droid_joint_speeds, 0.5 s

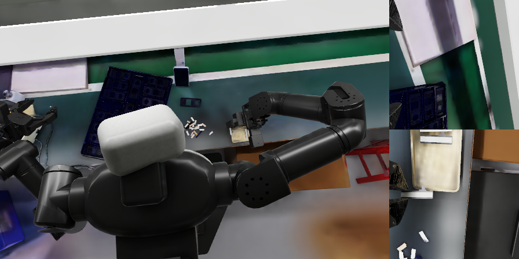R joints -108 -71 154 -115 59 -25 19, 244 -292 48, 2 26 -96, -9 96 26, 10. L joints 13 16 44 -131 -18 55 -80, 376 446 249, 74 -31 -60, -38 -92 1, 92. Camera 15 -100 1197, 20 -2 -98, -11 -99 0

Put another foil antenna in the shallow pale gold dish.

[-0.25, -0.12, 0.22, -0.15, -0.12, -0.01, 0.61, 0.93, 0.00, 0.00, 0.00, 0.00, 0.00, 0.00, 0.00, 0.00]
